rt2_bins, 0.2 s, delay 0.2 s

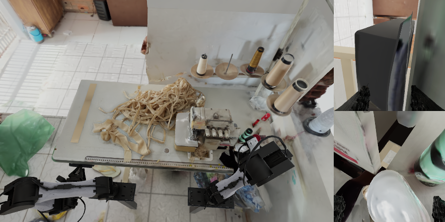R 241 -400 33, 62 39 -68, 52 -85 -2, 83. L 106 438 -50, 97 7 -23, 23 2 97, 40. Camera -136 -28 1000, 52 3 -86, 7 -100 1

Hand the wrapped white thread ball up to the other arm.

0 128 128 128 128 128 128 32 128 128 128 128 128 128 147
